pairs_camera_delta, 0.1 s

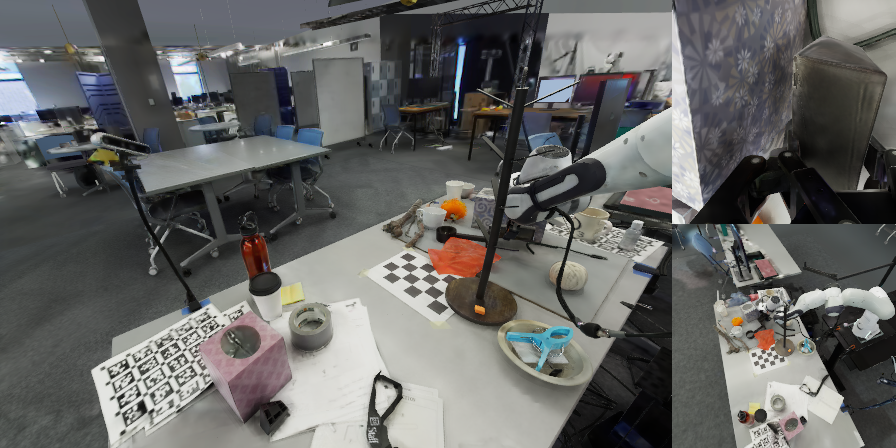R 593 25 937, 18 60 78, -47 75 -47, 50. Camera 542, -7 -89 -45

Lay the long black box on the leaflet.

position x=-8 y=-47 z=-71 rotation rx=-2.0 ry=-3.7 rz=-0.7 grip=-40
